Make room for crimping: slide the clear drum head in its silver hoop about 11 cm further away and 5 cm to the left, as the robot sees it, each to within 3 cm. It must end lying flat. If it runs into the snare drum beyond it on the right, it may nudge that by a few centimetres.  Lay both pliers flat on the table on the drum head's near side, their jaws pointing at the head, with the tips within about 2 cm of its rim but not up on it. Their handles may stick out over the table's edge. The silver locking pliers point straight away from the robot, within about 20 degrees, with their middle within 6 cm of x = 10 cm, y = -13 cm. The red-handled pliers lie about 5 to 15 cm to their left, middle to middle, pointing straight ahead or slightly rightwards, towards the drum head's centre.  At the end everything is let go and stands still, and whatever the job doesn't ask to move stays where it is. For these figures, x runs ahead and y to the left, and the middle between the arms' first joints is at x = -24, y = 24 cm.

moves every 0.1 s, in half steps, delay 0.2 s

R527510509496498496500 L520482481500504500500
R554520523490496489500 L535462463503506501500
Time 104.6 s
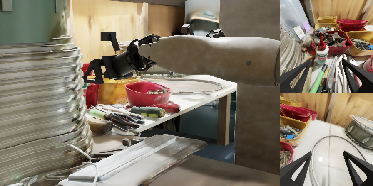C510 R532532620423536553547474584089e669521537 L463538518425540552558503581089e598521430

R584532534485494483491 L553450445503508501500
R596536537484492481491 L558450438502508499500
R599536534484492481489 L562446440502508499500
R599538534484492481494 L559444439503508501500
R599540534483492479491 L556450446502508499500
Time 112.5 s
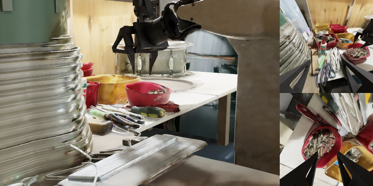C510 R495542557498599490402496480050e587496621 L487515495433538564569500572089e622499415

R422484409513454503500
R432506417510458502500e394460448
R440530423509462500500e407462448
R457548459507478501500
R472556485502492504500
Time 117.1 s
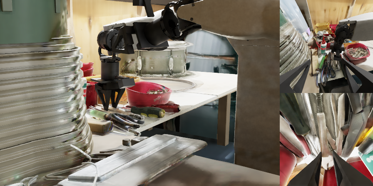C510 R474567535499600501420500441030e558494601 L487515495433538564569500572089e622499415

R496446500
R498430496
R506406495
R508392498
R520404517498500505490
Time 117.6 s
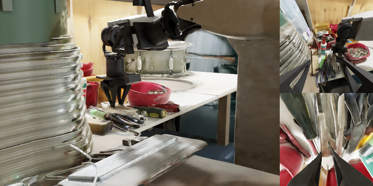C510 R481558533503600501420503440030e560492606 L487515495433538564569500572089e622499415

R528424538498500505490e516452568
R543444559e531450581
R545450583504502504490
R547458586503504505490
R554466583
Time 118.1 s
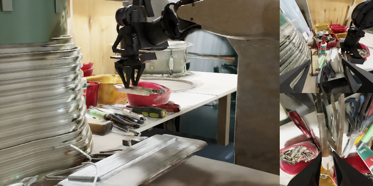C510 R494548541503600500420502440030e568485619 L487515495433538564569500572089e622499415

R560474580
R562478576e578466568
R563482574e580466563
R563480578
R555474580
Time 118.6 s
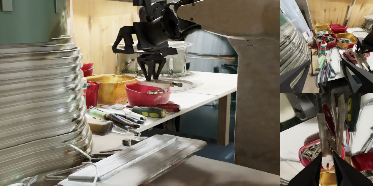C510 R512547557503600500420503441030e586481633 L487515495433538564569500572089e622499415

R556478577
R560482575
R561484575e603478532
R560484573e605478526
R560484571
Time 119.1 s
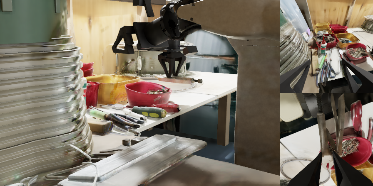C510 R529546573503600500420502440030e608474643 L487515495433538564569500572089e622499415

R564488571501496502490
R555484575502494504490
R553484581503494505490e601462510
R555486580502494504490e602462503
R560490580502490504490
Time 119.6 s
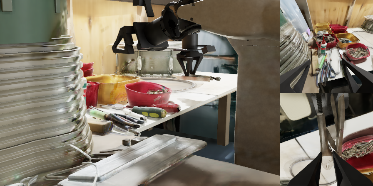C510 R545546589502600499422501437030e632467647 L487515495433538564569500572089e622499415

R567494581503488501490
R558488590504484503490
R554488596504482503490
R559492600504480503490
R564492607504480503490
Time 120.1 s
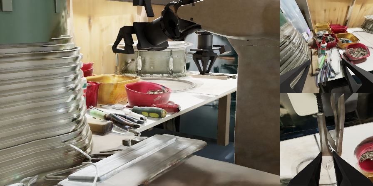C510 R563548606502600497432499427030e655456646 L487515495433538564569500572089e622499415

R557498601505484502490
R549506590505486502490
R523526556504490503490
R502540526
R487538509
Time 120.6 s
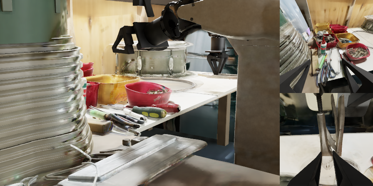C510 R579553627502600500443501418030e670446643 L487515495433538564569500572089e622499415

R480526505
R478514509
R477510512e491520500
R478510511e493520499
R484512508
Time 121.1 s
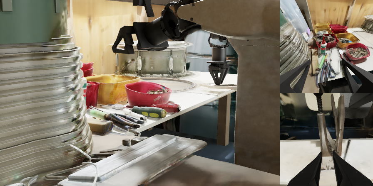C510 R578562627502600499444500417030e668449643 L487515495433538564569500572089e622499415

R495518503
R487512506
R477498512
R478494511
R481492512
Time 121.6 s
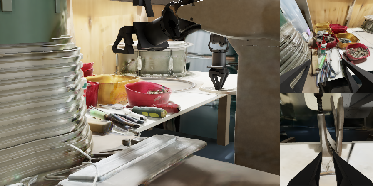C510 R579567626502600498444500417030e667452643 L487515495433538564569500572089e622499415

R482492513
R482490513
R482490513
R487494511
R491494509
R493494508
R492496506
R494496505
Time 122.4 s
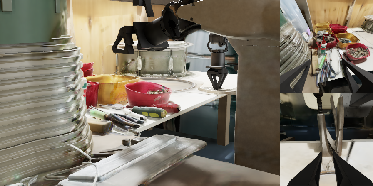C510 R578567627501600498444499417030e667453643 L487515495433538564569500572089e622499415

R496496504
R498496501
hold
hold
hold
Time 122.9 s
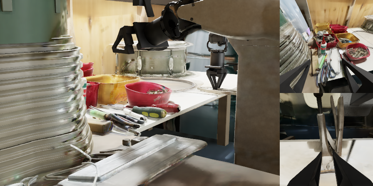C510 R577566628501600499444500417030e666453643 L487515495433538564569500572089e622499415

R493498504
R488500508
R490498507
R496498500
R502500495
R501500493
R501500493
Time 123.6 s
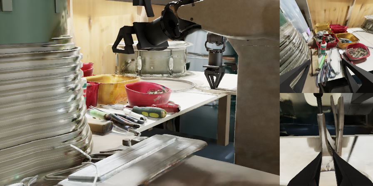C510 R575566629500600500444500417030e665453643 L487515495433538564569500572089e622499415

R502500495
R502500495
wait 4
R500502500499500498514
R500502500499500498506
R501500502502500499505
hold
hold
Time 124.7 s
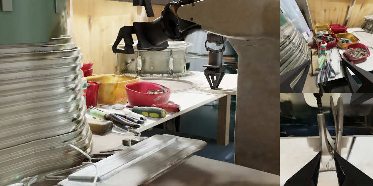C510 R575566629501600500444500417036e666453644 L487515495433538564569500572089e622499415

hold
R503476501
R501450502
R486440489
R479444490
R456450451
